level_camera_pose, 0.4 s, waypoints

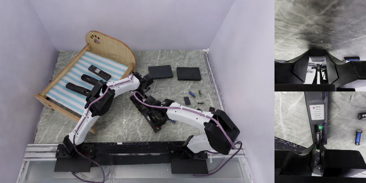R 123 910 305, -10 98 16, 88 1 48, 9. L 57 942 415, 13 97 -20, 86 -1 52, 41. Camera 958, 1 86 50, 100 -2 0
R531728326490598516588501548009 L514736354513597480586499552041

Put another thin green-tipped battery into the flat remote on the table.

R530726327489597519587500549000 L514736354513597480586499552000
